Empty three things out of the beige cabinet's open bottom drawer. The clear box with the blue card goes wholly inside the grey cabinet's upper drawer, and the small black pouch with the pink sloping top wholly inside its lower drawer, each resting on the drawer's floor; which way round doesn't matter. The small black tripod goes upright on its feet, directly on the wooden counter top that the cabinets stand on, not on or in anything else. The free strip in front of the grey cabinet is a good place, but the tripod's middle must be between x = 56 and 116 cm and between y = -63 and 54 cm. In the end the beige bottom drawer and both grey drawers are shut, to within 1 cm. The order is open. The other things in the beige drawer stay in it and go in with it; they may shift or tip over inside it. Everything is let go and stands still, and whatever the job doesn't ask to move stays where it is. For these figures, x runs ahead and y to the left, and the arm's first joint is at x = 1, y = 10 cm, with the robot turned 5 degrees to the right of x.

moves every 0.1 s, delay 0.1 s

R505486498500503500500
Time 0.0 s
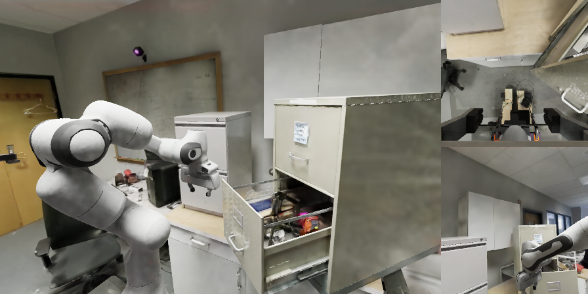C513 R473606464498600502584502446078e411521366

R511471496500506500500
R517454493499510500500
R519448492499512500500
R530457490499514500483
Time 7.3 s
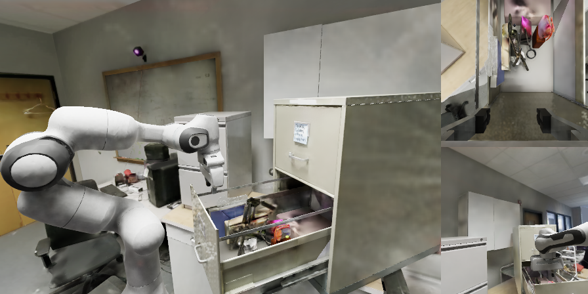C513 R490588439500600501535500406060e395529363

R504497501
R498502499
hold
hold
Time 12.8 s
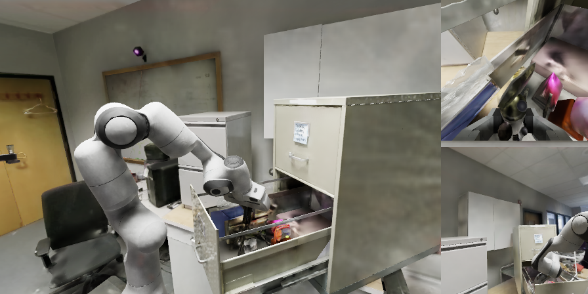C513 R527621452523589540586502448024e431514388

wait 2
R500487500
R500475500
R500459499
R500454498
R500449498
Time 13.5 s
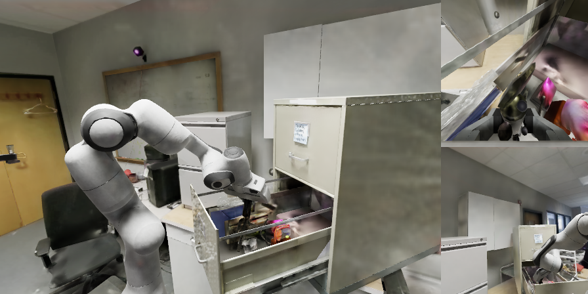C513 R527610452523588541586502448024e424515384

R500445499
R500443499
R500444498
R501445498
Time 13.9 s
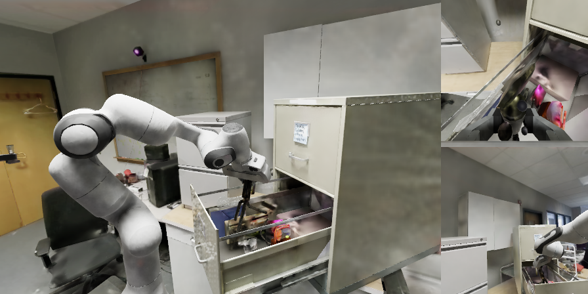C513 R528587452523588541586502448024e413517380

R500445498
R500444499
R500445499
R500453499
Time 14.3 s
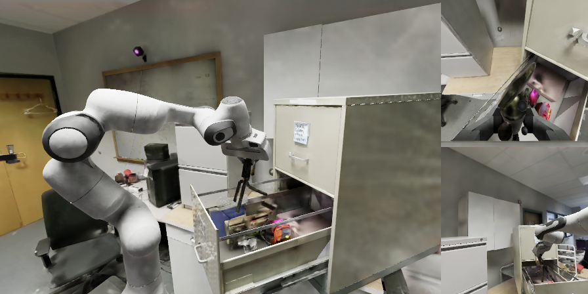C513 R528565452523588541586502449024e409518378

R500461498
R500480499
R501493499
R502502499
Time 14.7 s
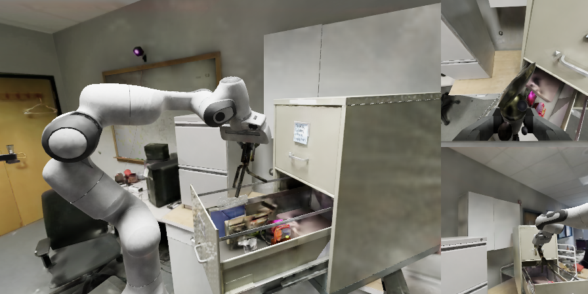C513 R527552451522589541586502449024e409518378

hold
R500497499
R500497499
hold
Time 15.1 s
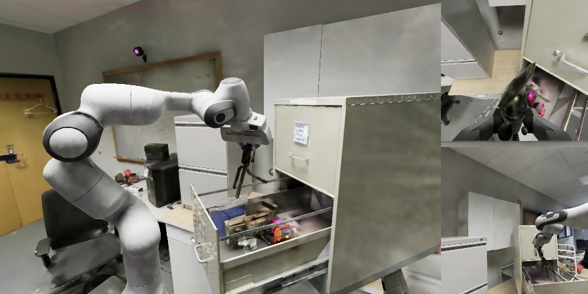C513 R528552451522589540586502448024e409518378

hold
hold
R501499514500504500500
R502498529500508500500
R503498540500509499500
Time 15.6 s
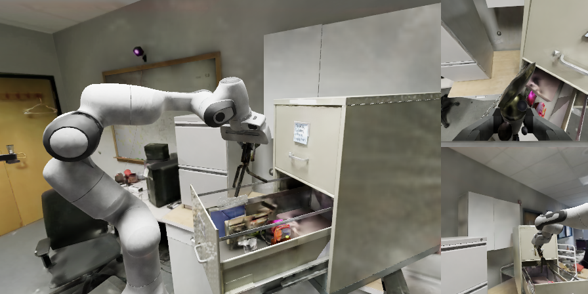C513 R528552454524589540583502445024e409518379

R504498537500508499500
R504497533500508500500
R502497520499505500500
R503498522499506500500
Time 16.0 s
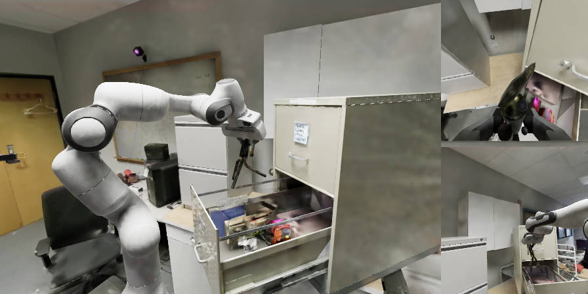C513 R528551469528589537577502436024e414516386

R504498526500508500500
R503497539500508499500
R503499526500505500500
R504498520500506500500
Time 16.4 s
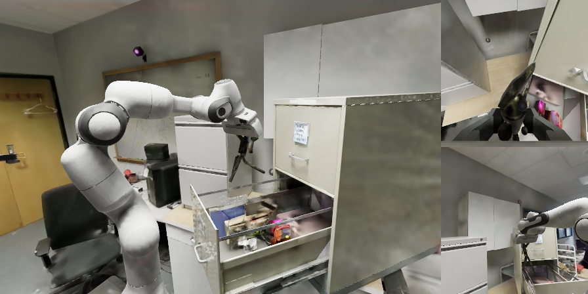C513 R529550482532589534570502429024e418515391

R503497524500508500500
R502497539499509499500
R503499525500505500500
R505498520500505500500
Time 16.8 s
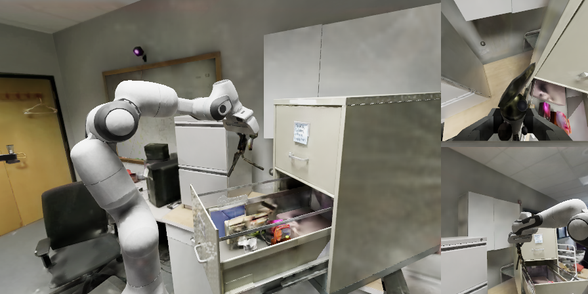C513 R529550493535589530562502422024e423514397

R503497525500508500500
R502498540499509500500
R503500525499505500500
R506504518500506500500
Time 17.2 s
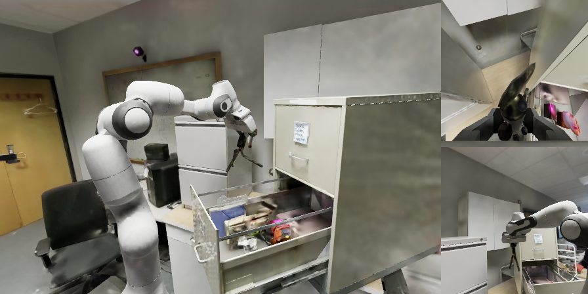C513 R530549504538589526554502416024e430514403

R503509523500508500500
R501514538500509499500
R503509523500505500500
R505513510500504500500
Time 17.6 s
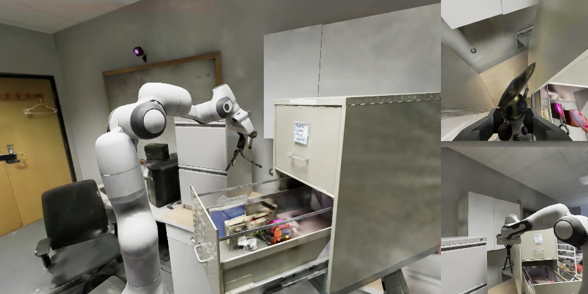C513 R531554516541589522544502410024e437515409

R502523508500505500500
R501536516499505499500
R502523512500503499500
R503519504500503500500
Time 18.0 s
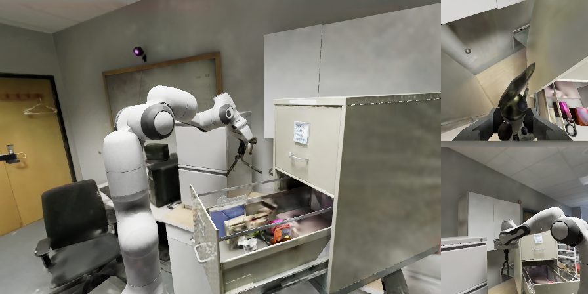C513 R532563519542589519539501408024e441516412

R501524500500503500500
R501538503500503500500
R502526504
R502521503500501499500
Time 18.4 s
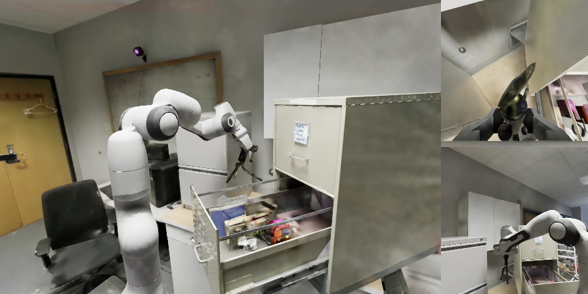C513 R533575520543589517535502406024e444517413

R501525502500503499500
R501538504500503500500
R502526503
R503520502500502500500
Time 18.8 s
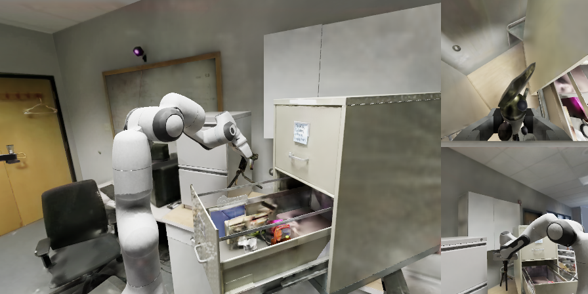C513 R533586521543589516532502405024e448518416

R501524502500503499500
R500538504500503500500
R502526503
R502520502500502499500
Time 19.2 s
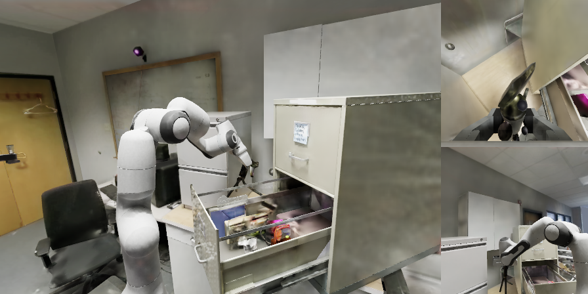C513 R534598522543589514528502404024e452520418

R501524502500503499500
R500539504500503500500
R502527503
R503520502500501499500
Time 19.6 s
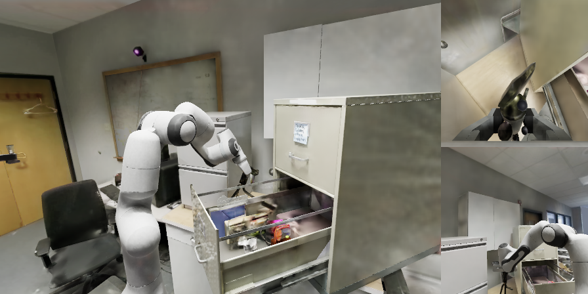C513 R534609523544589513524502403024e456523422

R500524502500502499500
R500538503500503500500
R502527503
R503520502
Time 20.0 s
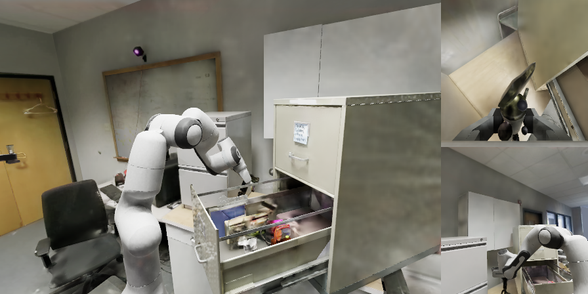C513 R535621524544589511521502402024e461526426

R500524502500501499500
R499539502500502500500
R501527502
R502520501
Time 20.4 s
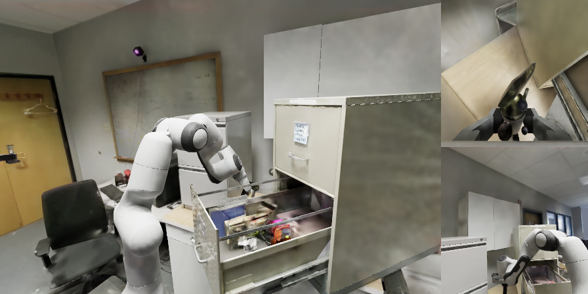C513 R535634524544589510519502402024e465531430

R500524500
R498539500
R500525501
R502516501
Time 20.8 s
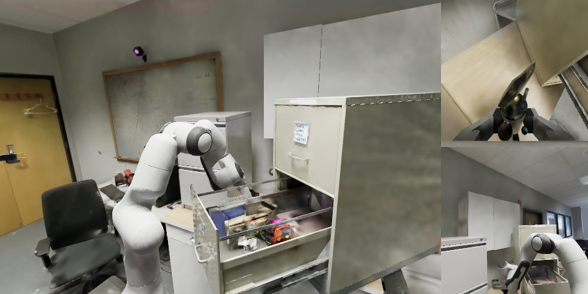C513 R535644524545589510519502402024e468535434

R500519501
R498527500
R500523501
R502508501
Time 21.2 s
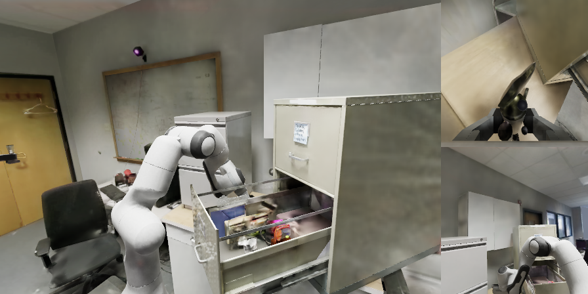C513 R535653524545589510519502402024e471539438

R499505500
R498506501
R499505500
R500502500500500500537
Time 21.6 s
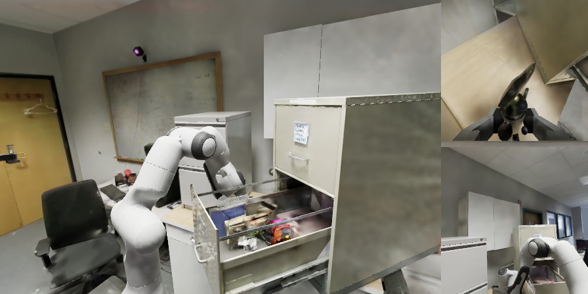C513 R535655524545589510519502402024e471540439

R500501500500500500537
R499501500500499500527
R498503499499499500506
R498503499
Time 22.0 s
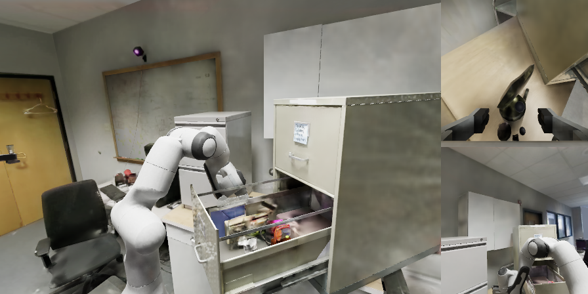C513 R535655525545588511519502402061e471540439

R499502499
hold
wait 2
R493487499
R487474497
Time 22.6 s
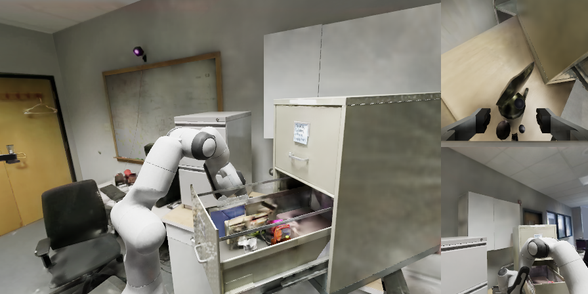C513 R535655524545589510520501402059e470539438

R477457494
R473452492
R467455488498497497520
R464460484496493494520
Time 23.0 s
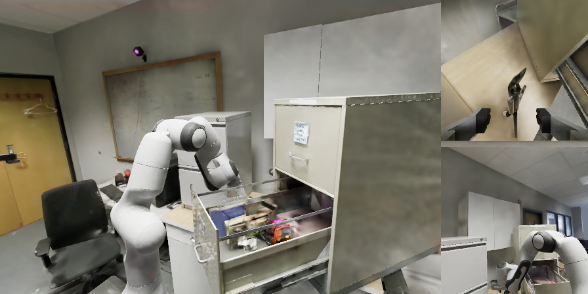C513 R526638523546588511521501402064e461529431

R460464482496492492509
R461463482496492491500
R467468485497493492500
R472475487498495494500
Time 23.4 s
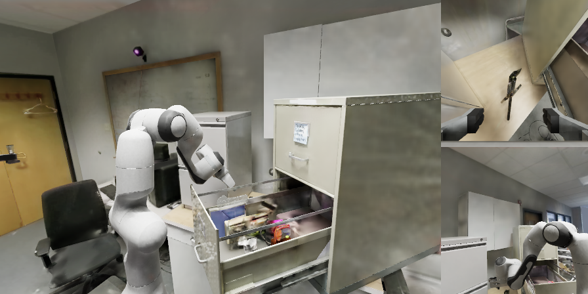C513 R510622517555583512532493406076e447519420

R487489493499497497500
R498497497
R503502500
hold
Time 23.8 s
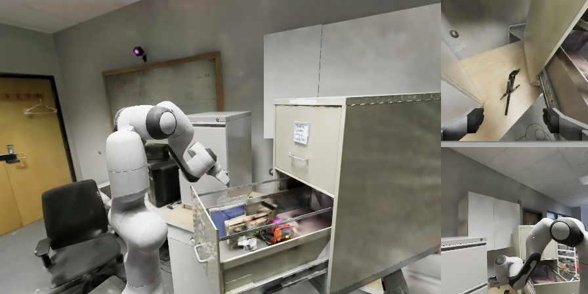C513 R505617514558581513535490407076e440517414

hold
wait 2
R499501501499499499500e500500501
R496502505497496498500e501501504
R492505511494491495500e503502508
